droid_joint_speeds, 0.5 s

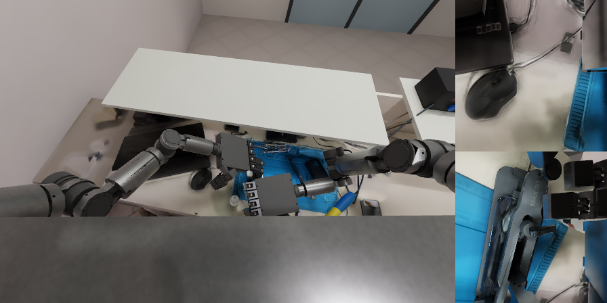R joints -43 88 96 29 -106 -87 1, 181 -121 70, 15 6 -99, -54 -83 -13, 13, tips -109 -58 137, -111 -78 129, -77 -85 134, -51 -80 43, -35 -101 42. L joints -118 -107 -72 36 -56 -51 -82, 306 9 99, -6 50 -87, 71 -59 -38, 163, tips -105 7 160, -199 181 114, -175 203 112, -47 84 40, -29 104 40. Torso joints 36. Base. Camera 37 0 799, 47 0 -88, 0 -100 -1

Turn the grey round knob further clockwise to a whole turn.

[-0.29, -0.29, 0.33, 0.92, 0.75, 0.05, -1.18, 0.93, 0.000, 0.000, 0.000, 0.002, 0.002, -0.002, 0.000, 0.000, 0.000, 0.000, 0.000, 0.000, 0.000, 0.000, 0.000, 0.00, 0.00, 0.00, -0.01, 0.00, 0.00, 0.01, 0.04, 0.000, 0.000, 0.000, 0.000, 0.000, 0.000, 0.001, -0.002, -0.002, 0.000, 0.000, 0.000, 0.000, 0.000, 0.000, 0.000, 0.000, 0.000, 0.000]
